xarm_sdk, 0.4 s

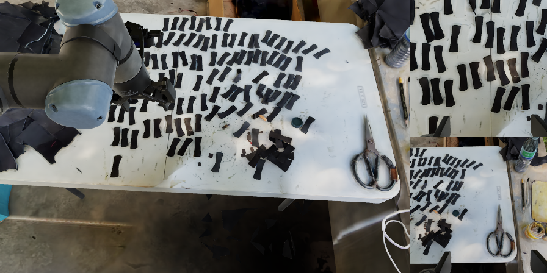R 380 -358 413, 49 0 -87, 0 -100 0, 88. L 499 155 158, 7 -10 -99, 2 -99 10, 88. Camera 147 1 753, 43 3 -90, 6 -100 0
right.set_servo_cartesian([379.7, -357.8, 413.4, -179.8, -29.2, -0.2])
right.set_gripper_position(850)
left.set_servo_cartesian([498.9, 155.3, 158.2, 174.2, -4.0, 1.8])
left.set_gripper_position(850)

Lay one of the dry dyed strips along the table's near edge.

left.set_servo_cartesian([469.2, 47.1, 46.9, 179.7, 2.1, 1.1])
